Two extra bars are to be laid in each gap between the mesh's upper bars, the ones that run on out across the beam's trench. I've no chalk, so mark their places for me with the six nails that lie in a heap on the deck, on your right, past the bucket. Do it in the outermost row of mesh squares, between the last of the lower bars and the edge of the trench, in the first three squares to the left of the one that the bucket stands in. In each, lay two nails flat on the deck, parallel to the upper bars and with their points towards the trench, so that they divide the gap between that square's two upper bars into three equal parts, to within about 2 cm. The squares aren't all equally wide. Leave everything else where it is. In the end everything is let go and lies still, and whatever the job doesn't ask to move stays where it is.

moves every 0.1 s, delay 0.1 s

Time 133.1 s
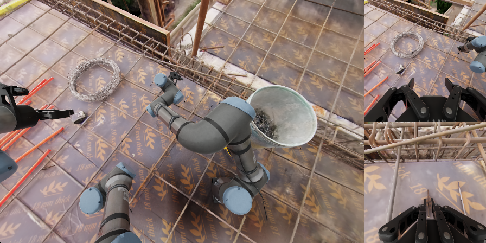C572 R479718384522591534583500445016 L369616299501588548600500497087

R504478499
R508465498
R523451494495494497500
R538442490490488494500
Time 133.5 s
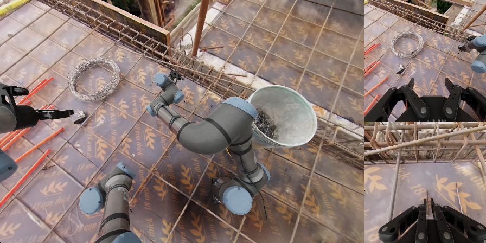C572 R480713384523592533584499445016 L369616299501588548600500497087

R552440485485483492500
R562439483482479491500
R568440481480477492500
R553454485484482494500
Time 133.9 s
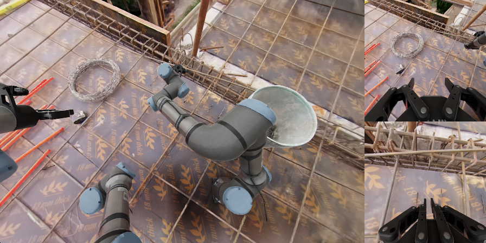C572 R493700380525594525590487459016 L369616299501588548600500497087

R554454485484482496500
R556454484484481497500
R563451483482479498500
R569448481481477500500
